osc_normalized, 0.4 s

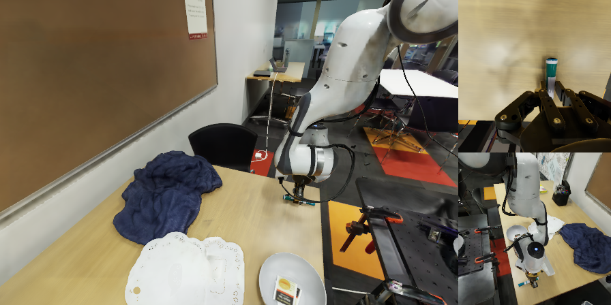R 383 -255 19, 0 0 -100, 1 -100 0, 25. Camera 473 353 633, 27 -78 -56, -95 -32 -2

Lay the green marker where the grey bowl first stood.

[0.001, 0.002, 0.157, -0.003, -0.003, -0.003, -0.14]
